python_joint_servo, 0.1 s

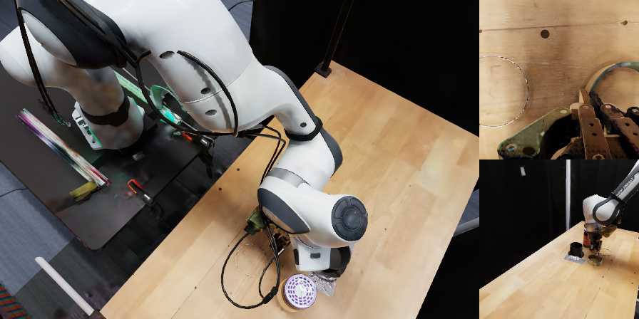R joints 0 34 7 -111 0 132 6, 537 77 22, -27 3 -96, 1 100 3, 4. Camera 593 -157 807, -31 36 -88, 75 66 1
arm.servo_j([-0.002, 0.600, 0.127, -1.942, -0.007, 2.296, 0.103])
arm.gripper.move(0.004)

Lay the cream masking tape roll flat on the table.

arm.servo_j([0.014, 0.605, 0.109, -1.938, -0.033, 2.306, 0.126])
arm.gripper.move(0.003)
